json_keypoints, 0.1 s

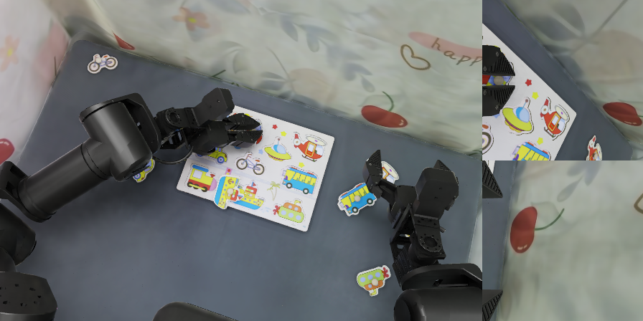R 487 -234 137, 81 12 -57, 14 -99 -1, 108. L 477 67 30, 43 -55 -71, -79 -61 -1, 13. Camera 173 -3 1015, 23 7 -97, 31 -95 0
{"right": {"points": [389.7, -248.2, 205.1, 478.5, -170.7, 137.3, 496.1, -297.3, 136.1]}, "left": {"points": [424.8, 133.2, 116.1, 463.8, 57.2, 30.4, 489.5, 77.1, 30.5]}}

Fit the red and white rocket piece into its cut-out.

{"left": {"points": [422.8, 132.6, 116.8, 466.8, 60.3, 31.2, 482.6, 72.6, 31.2]}}
